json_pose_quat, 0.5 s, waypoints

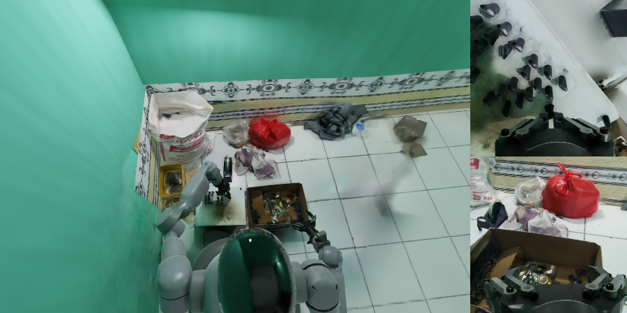R 315 -324 255, 80 24 -55, 29 -96 2, 97. L 455 53 129, -28 -35 -90, 79 -62 0, 6. Camera 46 35 1534, 44 -2 -90, -4 -100 0
{"right": {"position": [0.315, -0.324, 0.255], "rotation": [0.063, -0.870, -0.134, -0.471], "gripper": 0.097}, "left": {"position": [0.455, 0.053, 0.129], "rotation": [0.098, 0.876, 0.425, -0.206], "gripper": 0.006}}

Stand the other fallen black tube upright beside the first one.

{"left": {"position": [0.457, 0.057, 0.149], "rotation": [0.095, 0.876, 0.426, -0.204], "gripper": 0.003}}
